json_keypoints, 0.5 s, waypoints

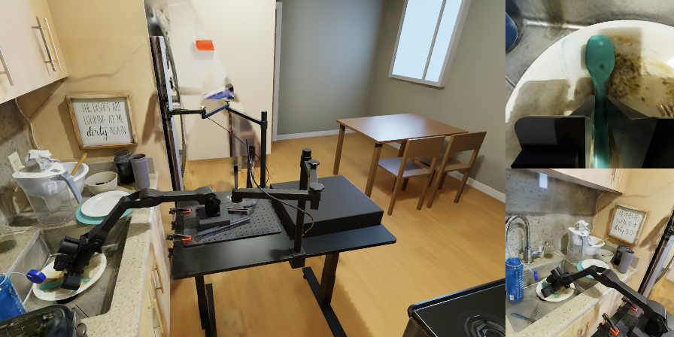R 632 141 20, 64 9 -77, 14 -99 0, 11. Camera 62 1079 936, -21 -87 -45, -97 23 0
{"arm": {"points": [555.7, 130.4, 112.2, 629.9, 156.7, 20.3, 634.2, 126.2, 20.2]}}

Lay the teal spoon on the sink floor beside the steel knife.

{"arm": {"points": [551.9, 142.2, 165.4, 626.7, 163.2, 73.5, 629.5, 143.4, 73.4]}}
